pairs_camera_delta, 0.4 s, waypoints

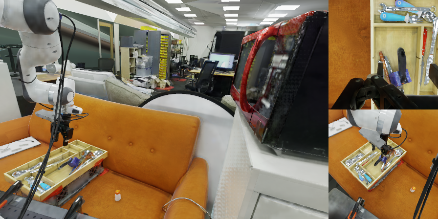R -557 178 870, -17 97 15, -91 -21 36, 67. Camera 838, 6 -93 -35

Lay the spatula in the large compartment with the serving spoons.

done
